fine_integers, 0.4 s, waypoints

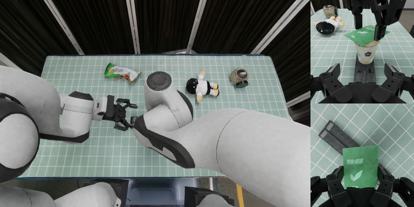R 368 41 128, -1 1 -100, -71 70 1, 64. L 372 138 96, 9 -87 -49, -99 -10 1, 85. Camera 142 31 859, 37 3 -93, 10 -100 1
36838,4131,12819,12100,-28937,-135,6429,37168,13783,9576,16680,-14974,9741,8499

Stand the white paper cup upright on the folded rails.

37363,4111,12062,12172,-28992,61,6400,35911,16533,12562,16724,-15199,9550,8500
